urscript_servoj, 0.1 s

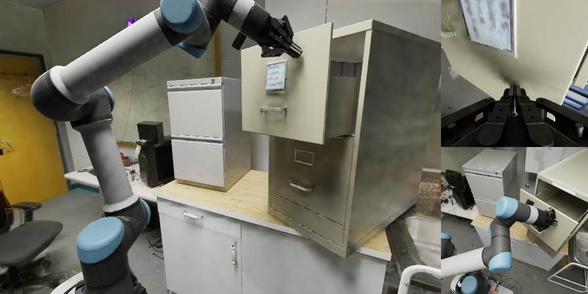R joints -242 -101 77 -122 -83 -112, 391 -405 694, 49 -68 -55, 55 -25 80, 1. Camera -249 -574 580, 81 54 -23, 54 -84 -4
servoj([-4.2317, -1.7574, 1.3379, -2.1364, -1.4551, -1.9559])
rq_move(252)

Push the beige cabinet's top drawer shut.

servoj([-4.1362, -1.6230, 1.2538, -2.2410, -1.5172, -1.8742])
rq_move(255)
